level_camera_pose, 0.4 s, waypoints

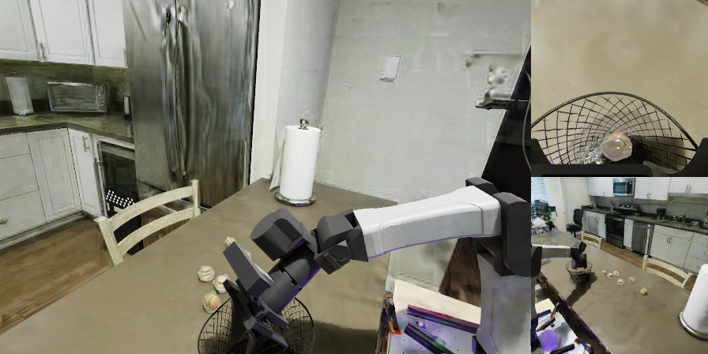R -7 434 330, -66 66 -36, -47 1 88, 51. Camera 499, 2 35 94, 100 -7 0
R498608333434566464453501588051

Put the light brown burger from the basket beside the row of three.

R494615330431562464454500589052
